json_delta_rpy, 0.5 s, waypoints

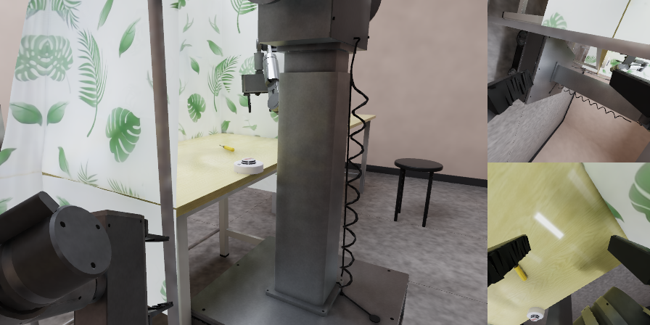R 413 -542 155, -4 -1 -100, -69 -72 3, 96. L -8 513 -18, 25 -86 -45, 37 -35 86, 96. Camera -369 835 278, 52 -82 -24, -84 -54 0

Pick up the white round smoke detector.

{"left": {"position": {"x": -26.5, "y": -74.8, "z": 91.0}, "rotation": {"roll": -24.2, "pitch": 14.9, "yaw": 12.6}}}
